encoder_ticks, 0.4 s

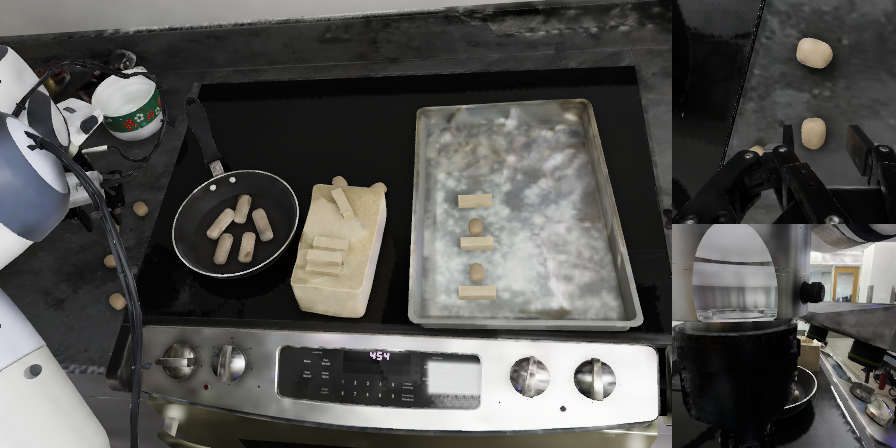R joints 43 52 -10 -83 11 135 11, 582 415 38, -1 0 -100, -30 95 0, 46. Camera -4 -208 872, 56 22 -80, 14 -98 -17
2539,2642,1939,1099,2169,3583,2174,46

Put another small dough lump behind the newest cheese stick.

2530,2658,1948,1123,2149,3583,2195,47
